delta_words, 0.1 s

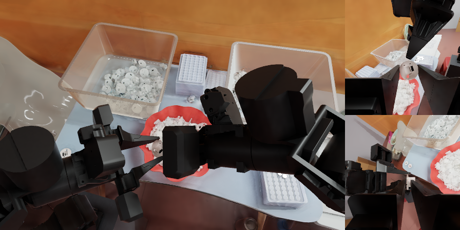R -4 344 137, -79 56 26, 61 70 36, 10. L -31 364 137, 88 26 40, 36 17 -92, 31. Camera 636, 0 87 49, 100 1 0

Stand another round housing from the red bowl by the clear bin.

R right 23 up 31 near 8 tipaway 0 open 1 L right 0 tipaway 0 close 3
